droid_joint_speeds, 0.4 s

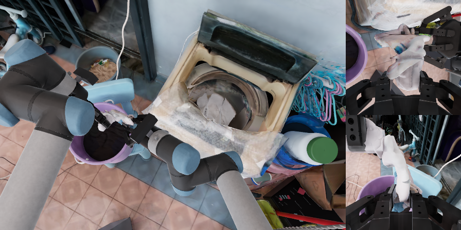R joints -139 -69 104 -179 -57 -22, 516 222 926, 38 78 -50, 90 -44 0, 20. L joints -212 -84 83 -78 -118 24, 491 291 992, -22 -45 -87, -38 -78 50, 36. Camera 326 27 1666, 32 6 -95, 18 -98 0

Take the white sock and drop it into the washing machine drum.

[0.00, 0.00, 0.00, 0.00, 0.00, 0.00, 1.00, 0.00, 0.00, 0.00, 0.00, 0.00, 0.00, 0.27]
